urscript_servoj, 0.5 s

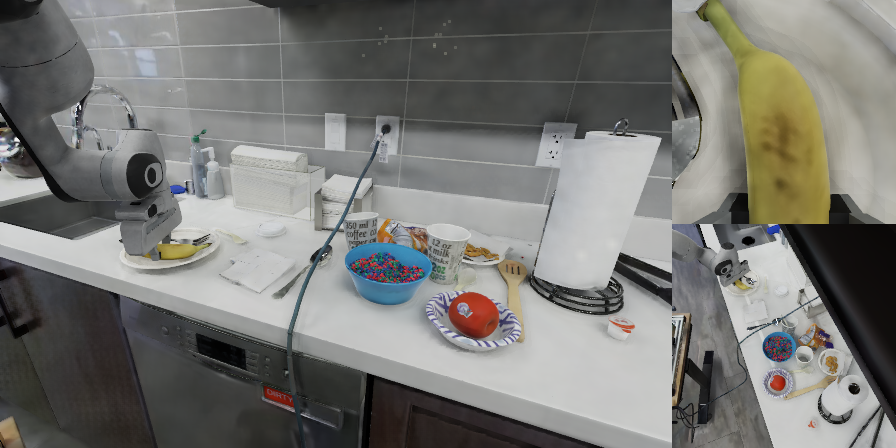R joints 43 30 1 -116 -1 146 140, 434 417 20, 0 0 -100, -77 -64 0, 34. Camera 137 -371 400, 72 58 -38, 64 -77 1
servoj([0.7476, 0.5293, 0.0176, -2.0199, -0.0097, 2.5493, 2.4375])
rq_move(145)

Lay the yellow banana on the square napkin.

servoj([0.7390, 0.5239, 0.0239, -2.0289, -0.0078, 2.5544, 2.4262])
rq_move(147)
